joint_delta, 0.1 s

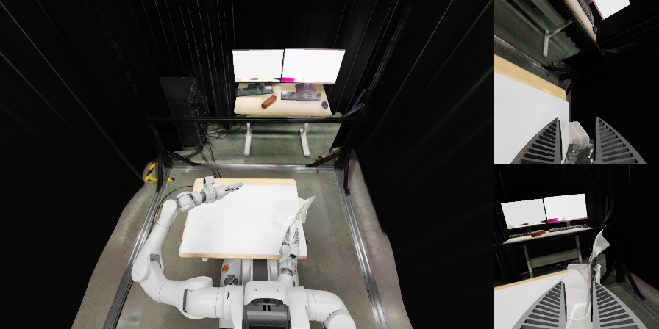R joints -124 -10 -27 -141 -4 -1 -40, 392 -184 169, 95 -25 -17, -27 -95 -14, 34. L joints 47 67 11 -107 -152 44 34, 588 127 315, 55 -71 -44, -5 -55 83, 45. Camera -86 36 1322, 64 4 -77, 3 -100 -3

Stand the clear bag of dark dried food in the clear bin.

done
